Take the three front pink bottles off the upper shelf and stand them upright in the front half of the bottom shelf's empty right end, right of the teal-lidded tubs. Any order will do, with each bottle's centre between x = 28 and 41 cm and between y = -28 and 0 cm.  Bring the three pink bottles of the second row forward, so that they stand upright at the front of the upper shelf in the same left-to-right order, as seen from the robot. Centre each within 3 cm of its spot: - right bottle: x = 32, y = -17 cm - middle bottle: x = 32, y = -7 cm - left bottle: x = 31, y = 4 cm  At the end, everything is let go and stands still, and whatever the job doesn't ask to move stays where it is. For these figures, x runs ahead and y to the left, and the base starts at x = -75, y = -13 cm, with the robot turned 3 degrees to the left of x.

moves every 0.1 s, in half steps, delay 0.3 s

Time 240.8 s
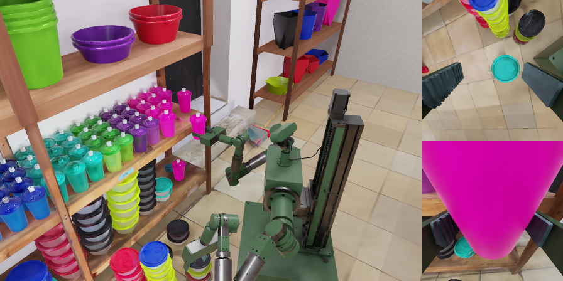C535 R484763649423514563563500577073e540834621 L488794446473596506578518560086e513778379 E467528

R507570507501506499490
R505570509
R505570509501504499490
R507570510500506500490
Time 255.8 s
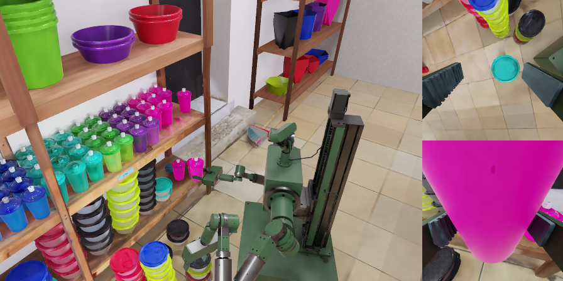C535 R479840644409514538539501592076e614863649 L488794446473596506578518560086e513778379 E467528

R490566515
R485566516
R484564518501502499490e502500487
R474556519e489502485
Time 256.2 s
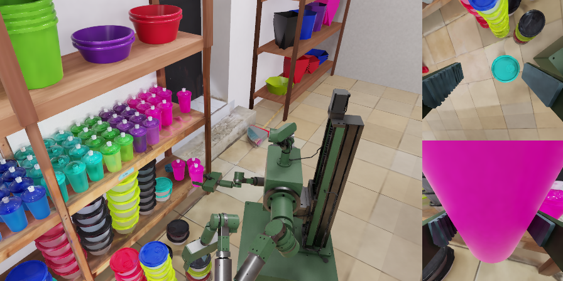C535 R478855646409514538539501592076e620862650 L488794446473596506578518560086e513778379 E467528

R465552521
R452536528
R444524528
R438512528
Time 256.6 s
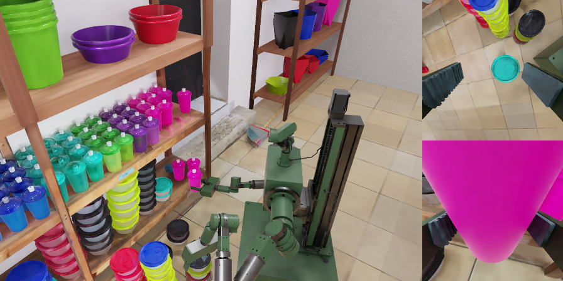C535 R473870650409515539539500592076e618863650 L488794446473596506578518560086e513778379 E467528

R437506526
R444504525
R460500518
R468502513
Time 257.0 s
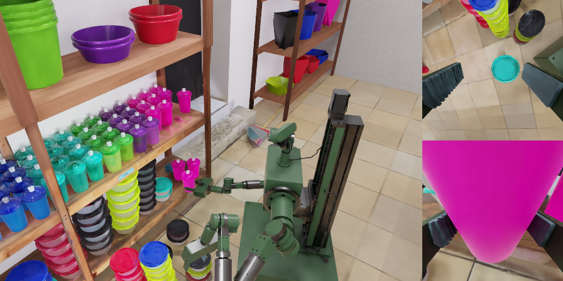C535 R461874656409515539539500592076e608863651 L488794446473596506578518560086e513778379 E467528

R471506510
R474506510
R478502509
R483502508
